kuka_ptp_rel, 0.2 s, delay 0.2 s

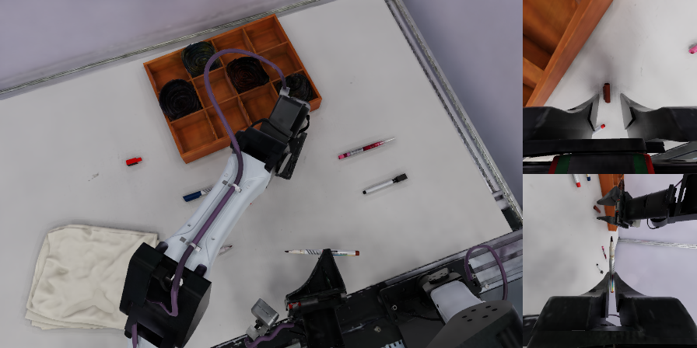R joints 94 110 57 -78 71 46, 136 -109 115, 96 -14 -26, 25 -9 96, 9. L joints -49 142 122 -46 -3 -6, 364 -100 25, 30 -26 -92, -67 -74 0, 42. Camera 152 4 755, 26 -9 -96, -34 -94 0

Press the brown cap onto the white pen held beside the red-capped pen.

R: GRIP(0.0)
L: PTP_REL {A1 -0.11, A2 -0.10, A3 -0.08, A4 0.03, A5 -0.04, A6 -0.09}
L: GRIP(42.4)
